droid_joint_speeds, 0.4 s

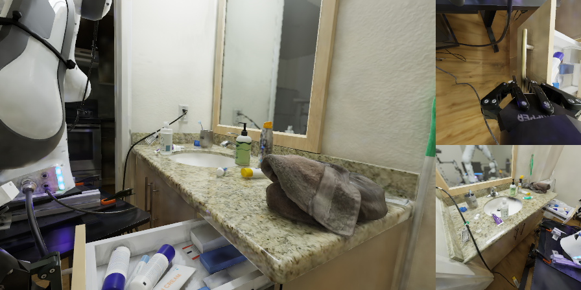R joints -92 39 -25 -116 50 121 -45, -143 -479 -90, 51 8 -86, 83 -33 45, 28. Camera -221 -821 208, 80 58 -14, 59 -80 6

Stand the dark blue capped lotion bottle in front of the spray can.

[0.57, -0.48, -0.35, -0.27, -0.70, 0.18, 0.50, 0.68]
